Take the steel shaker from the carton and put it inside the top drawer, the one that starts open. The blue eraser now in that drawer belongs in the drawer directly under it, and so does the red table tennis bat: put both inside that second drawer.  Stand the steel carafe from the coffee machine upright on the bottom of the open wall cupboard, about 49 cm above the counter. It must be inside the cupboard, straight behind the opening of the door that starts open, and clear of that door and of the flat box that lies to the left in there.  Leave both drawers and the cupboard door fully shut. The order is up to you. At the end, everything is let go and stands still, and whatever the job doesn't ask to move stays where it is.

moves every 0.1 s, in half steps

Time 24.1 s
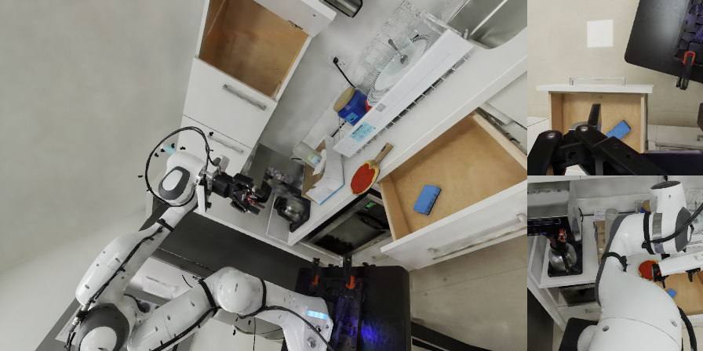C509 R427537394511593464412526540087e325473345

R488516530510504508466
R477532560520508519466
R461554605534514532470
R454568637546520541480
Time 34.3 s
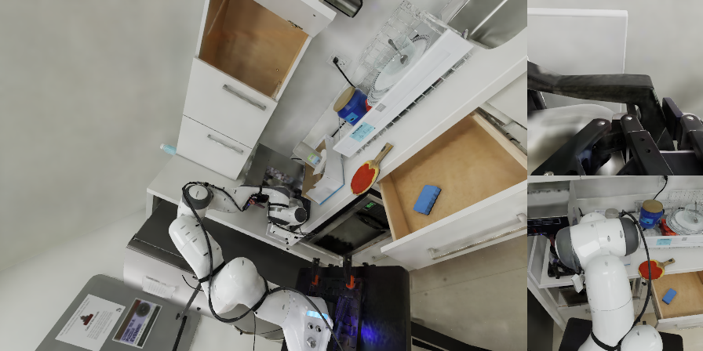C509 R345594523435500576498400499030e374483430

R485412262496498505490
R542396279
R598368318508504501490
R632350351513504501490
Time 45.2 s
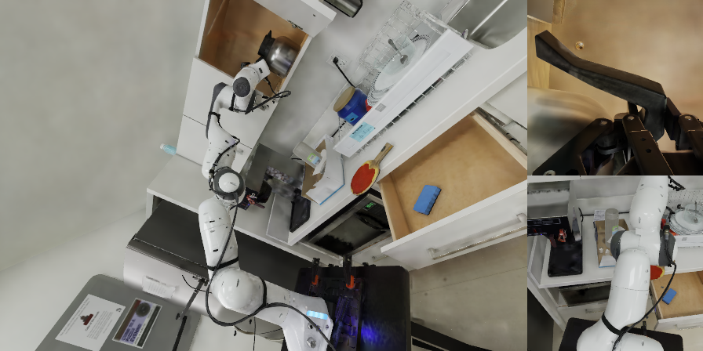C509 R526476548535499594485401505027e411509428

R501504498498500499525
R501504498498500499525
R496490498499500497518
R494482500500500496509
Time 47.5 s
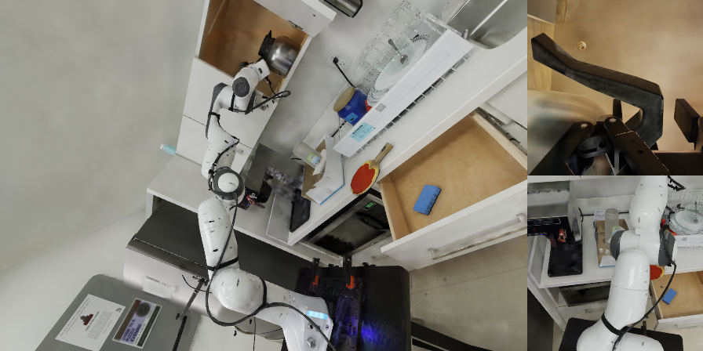C509 R526476548535500594485401506052e411509428

hold
hold
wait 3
R493500480
R488500476
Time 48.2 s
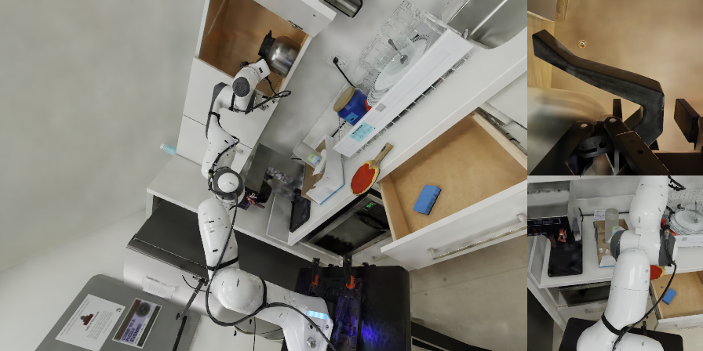C509 R527477547535500594484401506052e410507427

R480500450
R465498429
R451498410
R431502376498496506500
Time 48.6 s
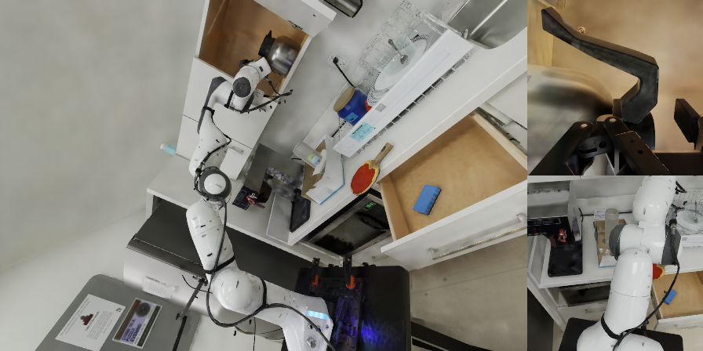C509 R528475538538498593483402505052e406495421

R413508351498494506500
R409526323497494507500
R412562307495496513500
R427610302492498518500
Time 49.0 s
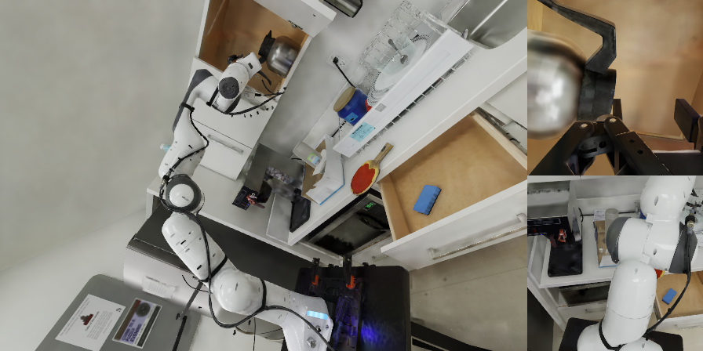C509 R525467514540496592481402504052e396477407

R437636304493500523500
R448624309496502520500
R456590310500504515500
R459566314504504512460
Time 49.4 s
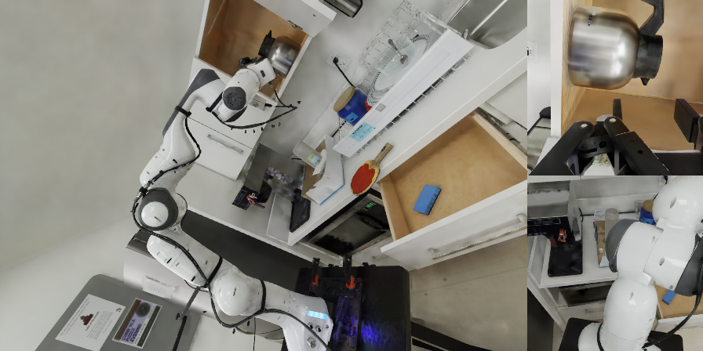C509 R526485486545504589490401509051e387468393

R464554316506504511460
R467554319506504511460
R472554324506506511460
R477556328504506510470
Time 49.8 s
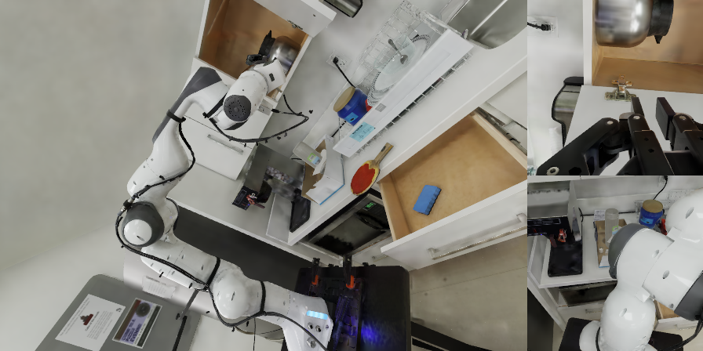C509 R529493456551504586496400507014e383465385

R481558332502504510480
R496556338502504510490
R513556345504504510500
R540556358502506510500
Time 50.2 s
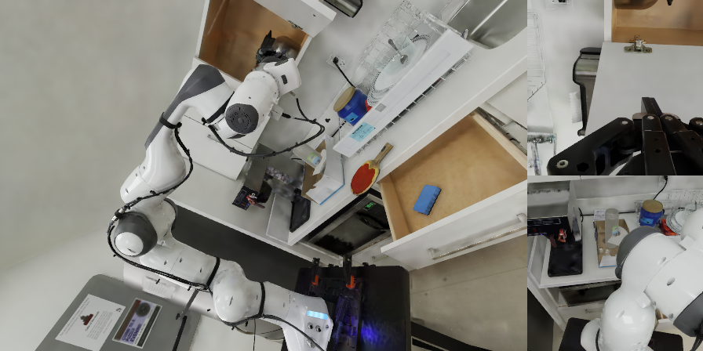C509 R534500429556506582500400507000e383465380

R567560370502506512500
R598560389500508511500
R624556405498508510500
R647550434499508508500
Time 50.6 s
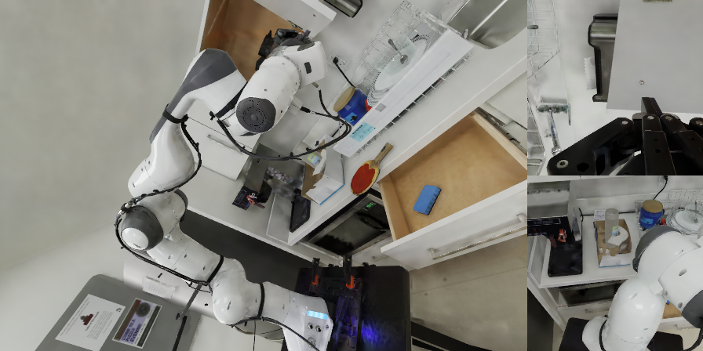C509 R547508409562509578504400509000e394470380

R662542455501508507500
R655532502504504506500
R642522538
R615512563
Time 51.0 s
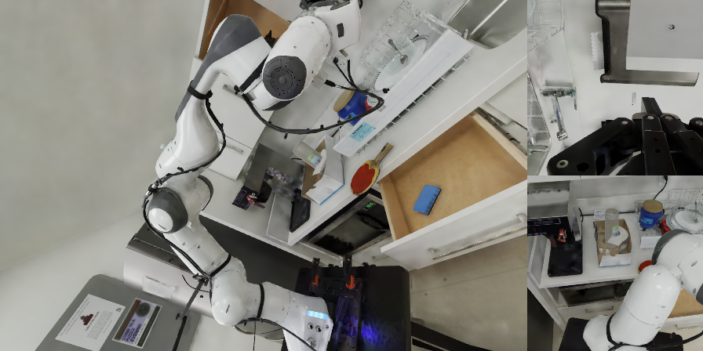C509 R567514407565511576506401510000e411482383

R593502569
R561494545
R539490521
R521488502506504502500
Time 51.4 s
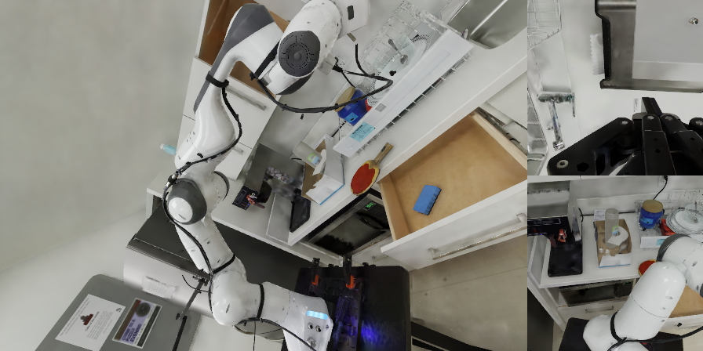C509 R576515415563512576506401511000e418490386

R511488494506504502500
R508488492506504502500
R505490493506502502500
R503494497
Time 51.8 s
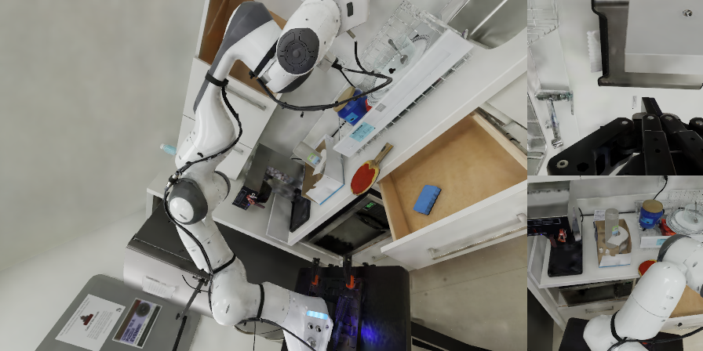C509 R577514414564511576506401509000e419490386

hold
hold
hold
hold
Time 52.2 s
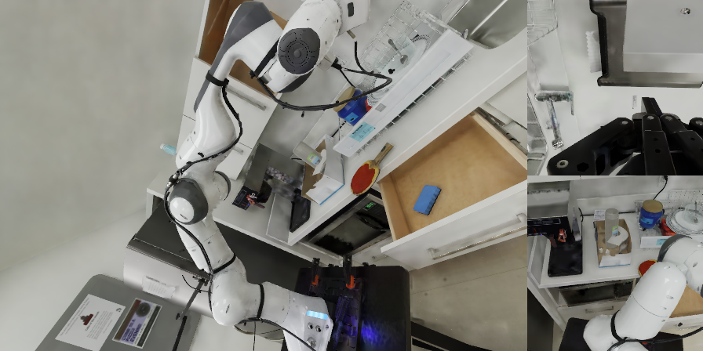C509 R577514414564511576507401508000e419490386

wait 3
R480500502
R461500505
R428500511
R396500515
R356498529498498499500
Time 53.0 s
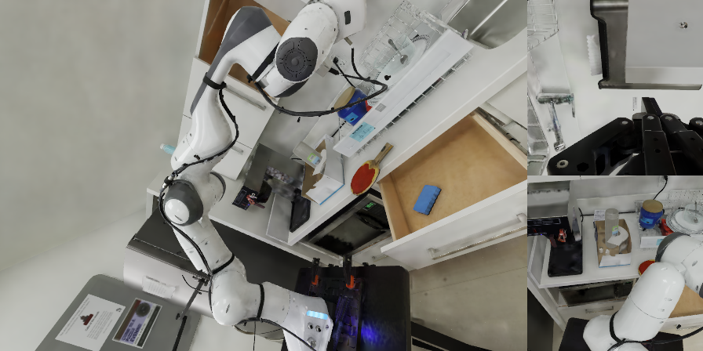C509 R572514415564510576507401507000e415486386

R323496539498496499500
R302498554
R288502567498492499500
R285506584498490499500
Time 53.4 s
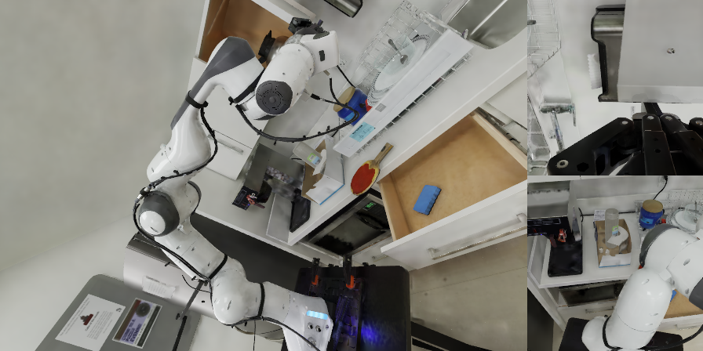C509 R554512422564510577507400507000e399473385

R286510593498490499500
R295512601498490499500
R305510605498492499500
R320510614498492499500
